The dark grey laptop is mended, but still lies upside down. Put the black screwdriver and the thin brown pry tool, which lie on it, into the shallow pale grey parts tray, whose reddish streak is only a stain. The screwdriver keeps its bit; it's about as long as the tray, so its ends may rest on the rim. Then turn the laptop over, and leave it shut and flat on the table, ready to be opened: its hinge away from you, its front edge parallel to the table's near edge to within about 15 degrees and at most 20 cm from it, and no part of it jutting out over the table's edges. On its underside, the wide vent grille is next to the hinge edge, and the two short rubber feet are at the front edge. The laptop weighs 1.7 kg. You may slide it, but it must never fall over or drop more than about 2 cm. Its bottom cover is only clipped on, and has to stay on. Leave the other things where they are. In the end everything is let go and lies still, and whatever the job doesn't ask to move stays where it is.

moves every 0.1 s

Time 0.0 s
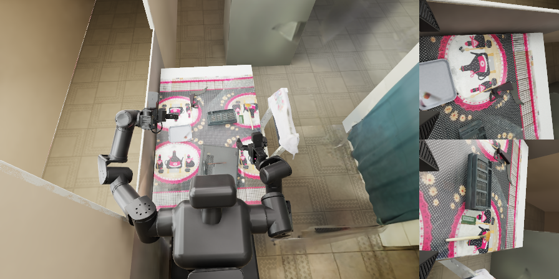C563 R553791405484556581598500520108e579788286 L440765424508583556599499488108e398743330

L503499500e500499501
L514497499500502499500e502498502
L528493498500503497500e503495505
L543490496500505496500e505493507
L554489492499507496500e507490509
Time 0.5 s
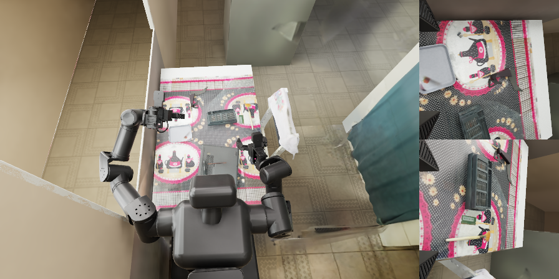C563 R553791405484556581598500520108e579788286 L452763423514583554598494483108e400741332

L563490487498508495500e508488511
L569492481497508494500e508487511
L572496474496508495500e509485511
L572501467494508496500e510483512
L568507460492508497500e510481512
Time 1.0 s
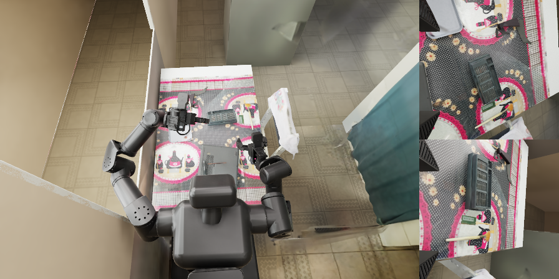C563 R553791405484556581598500520108e579788286 L485760413529584546595482473108e404735337

L562514455490506498500e510479511
L554522452489505500500e510478510
L543529450488503502500e510477509
L531535450487500504500e509477508
L519540452487498506500e509477506
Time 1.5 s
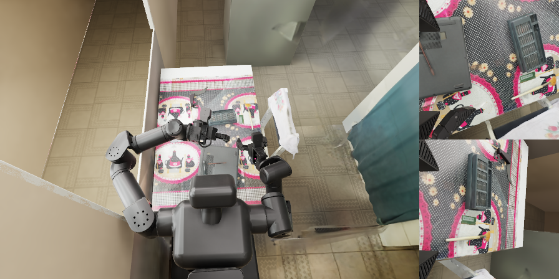C563 R553791405484556581598500520108e579788286 L512774386532592523593474474108e409723342

L506543455487496508500e508477505
L494544460488493509500e507477504
L485543466490492510500e506478502
L477541470491491511500e505479501
L471538476492490511500e505480501
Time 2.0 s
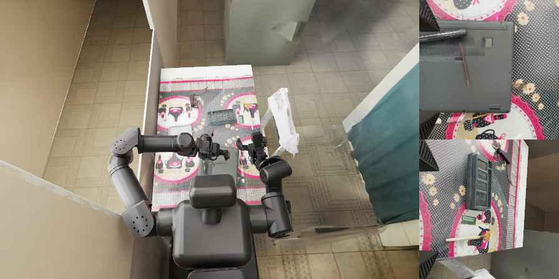C563 R553791405484556581598500520108e579788286 L507795368515599506599485493108e412713344

L468533481494490511500e503482500
L468527485496491510500e503485499
L472521488497493508500e502488499
L478515492498494506500e501491499
L487508496499497504500e501495500
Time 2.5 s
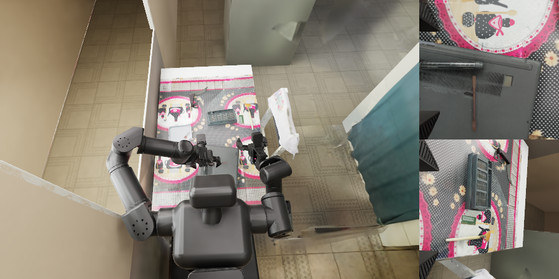C563 R553791405484556581598500520108e579788286 L494806362501600500600499508108e413707344

L495503498e501497500
hold
hold
hold
hold
L498511501500500500460
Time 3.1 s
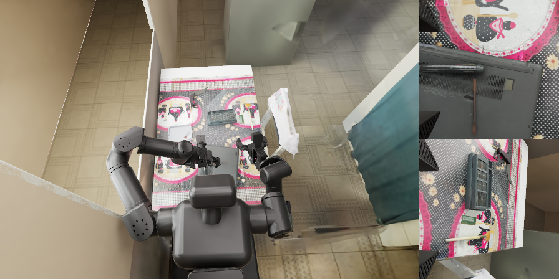C563 R553791405484556581598500520108e579788286 L493807362500600501600500508106e413707344

L496523502500500500460
L495527500499499500460e494530501
L496525500499499500460e492535500
L500520498499499499464
L501516498499500500474
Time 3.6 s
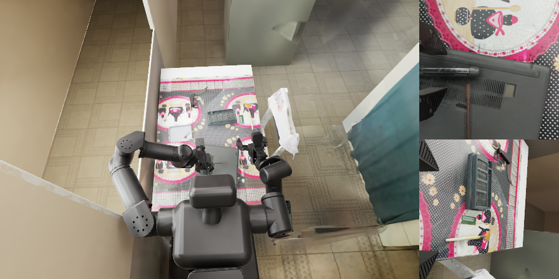C563 R553791405484556581598500520108e579788286 L492818362500600500600500508045e412717344

L500509500500500500460
L499504500500500500460e497511498
L500501500500500500469e496510498
L501500499499500500484
L500500500499500500484
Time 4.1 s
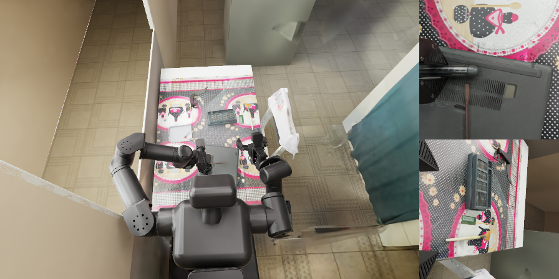C563 R553791405484556581598500520108e579788286 L492820362500600500600500508017e411720344

L500501500500500500484
L500489501
L499478501
L498468510e489496495
L496467516e488498494
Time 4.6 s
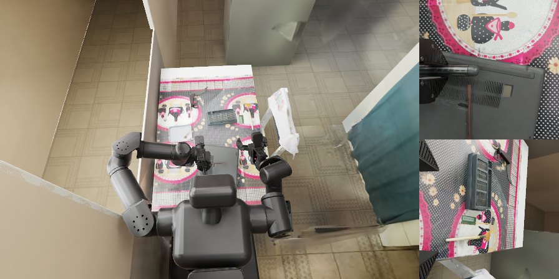C563 R553791405484556581598500520108e579788286 L490811363499600500600501507017e409718343

L499480512
L500493506
L500498502
L499499502
L499499501
L500498501
L500499501
hold
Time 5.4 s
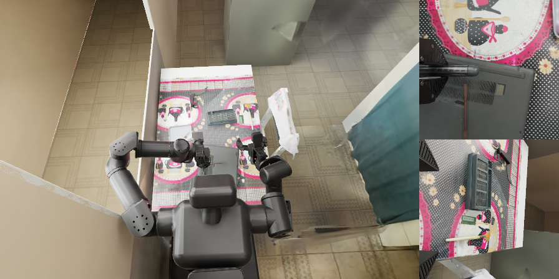C563 R553791405484556581598500520108e579788286 L490808366500600500600500508017e408717342

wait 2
L492500512501507501490
L484500524502514503490
L479501533504515504490
L479502533504516504490
L486501520502510503490
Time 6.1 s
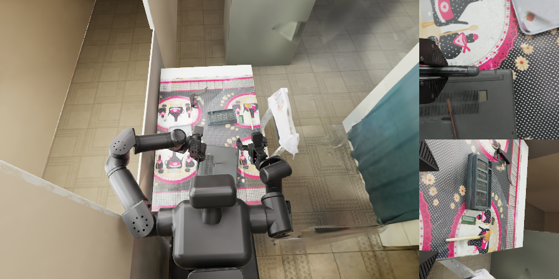C563 R553791405484556581598500520108e579788286 L483808377496600505598505483017e409715342

L486501521502509503490
L484502525502515503490
L486501521502510503490
L486500521502510503490
L484501525503516503490e509501504
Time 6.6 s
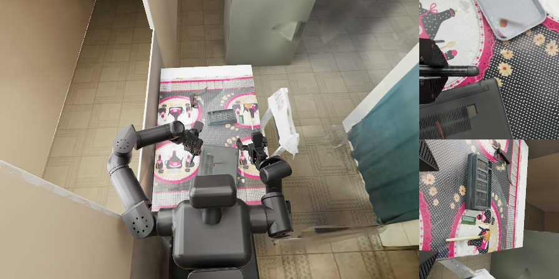C563 R553791405484556581598500520108e579788286 L475809388492599511591511461017e412713344

L486500521502509503490e506502503
L489500519501509502490
L485502525502516503490
L488500520502510502490
L490500518502510502490
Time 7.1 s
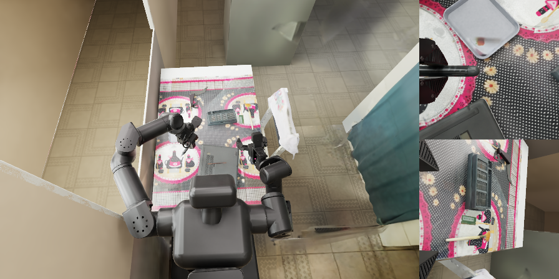C563 R553791405484556581598500520108e579788286 L468809399490598517580518443017e415713345

L485502524502515503490
L489500518501510502490
L491500517501510502490
L486502524502515503490
L490501516502510502490
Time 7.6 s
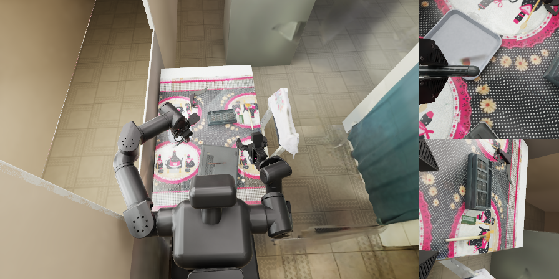C563 R553791405484556581598500520108e579788286 L460809411490597523564524427017e418713346

L490501516502511502490e502488499
L485502524502516503490e502485499
L484500518502511504490
L486503516501510503490
L485505524502514503490
